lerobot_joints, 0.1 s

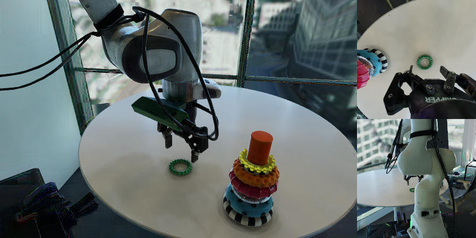R joints 3 16 -9 -136 6 153 -18, 504 -54 49, 0 0 -100, -15 99 0, 88. Camera 191 -426 417, 56 68 -47, 77 -63 0
{"j1.pos": 3.5, "j2.pos": 16.2, "j3.pos": -8.9, "j4.pos": -136.4, "j5.pos": 6.2, "j6.pos": 152.5, "j7.pos": -18.4, "grip.pos": 100}

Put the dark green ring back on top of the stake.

{"j1.pos": 3.5, "j2.pos": 16.5, "j3.pos": -8.9, "j4.pos": -136.2, "j5.pos": 6.3, "j6.pos": 152.5, "j7.pos": -18.4, "grip.pos": 100}
